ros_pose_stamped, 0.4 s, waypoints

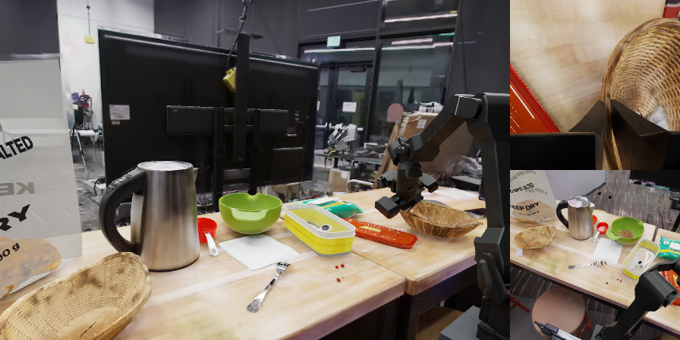R 349 -320 70, 25 -54 -80, -29 -83 47, 3. Camera -111 597 339, 79 -58 -18, -58 -81 5
pose: {position: {x: 0.3494, y: -0.3199, z: 0.0704}, orientation: {x: 0.943, y: -0.108, z: 0.161, w: 0.270}}
gripper: {position: 0.0028}

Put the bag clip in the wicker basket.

pose: {position: {x: 0.3489, y: -0.3196, z: 0.0687}, orientation: {x: 0.944, y: -0.106, z: 0.158, w: 0.268}}
gripper: {position: 0.0345}
